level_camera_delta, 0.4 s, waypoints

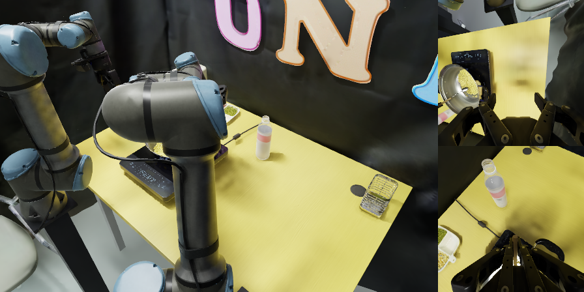R -16 749 964, 35 94 -4, -12 0 -99, 11. L -452 687 1150, 20 96 -17, -72 26 64, 87. Camera 912, -1 65 76, 100 2 0

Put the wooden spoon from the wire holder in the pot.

R500502500499500500513 L500500500500500500499
